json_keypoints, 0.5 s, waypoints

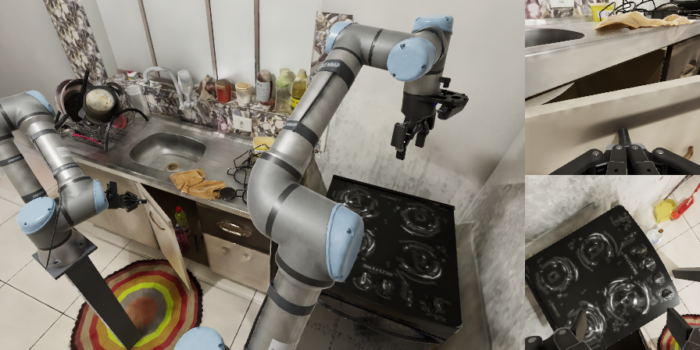R 632 -572 1143, -6 -17 -98, -95 31 0, 87. L 393 448 552, 77 -51 -38, -55 -84 0, 1. Camera -116 -616 1628, 62 43 -66, 57 -82 0
{"right": {"points": [638.9, -551.7, 1260.6, 683.1, -588.6, 1142.5, 581.3, -555.0, 1142.5]}, "left": {"points": [299.9, 508.6, 597.7, 387.1, 439.2, 551.8, 398.4, 456.4, 551.8]}}

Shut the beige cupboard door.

{"right": {"points": [638.7, -551.8, 1260.7, 683.2, -588.7, 1142.6, 581.0, -555.0, 1142.6]}, "left": {"points": [318.8, 500.6, 586.9, 411.9, 433.1, 551.2, 422.2, 450.3, 551.2]}}
